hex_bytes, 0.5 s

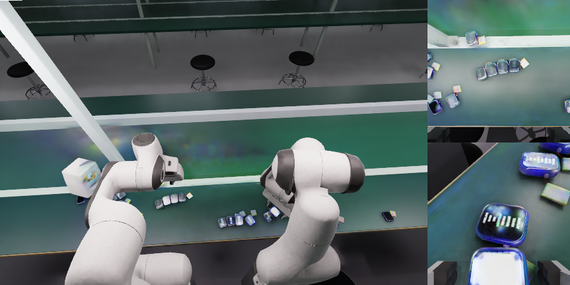R 312 1082 422, -28 92 -29, -67 3 75, 67. L -226 793 429, -2 100 0, 100 2 5, 78. Camera 1107, -1 78 63, 100 1 0

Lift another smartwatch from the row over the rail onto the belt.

8037FD81A8017FD801200800800800800800800000
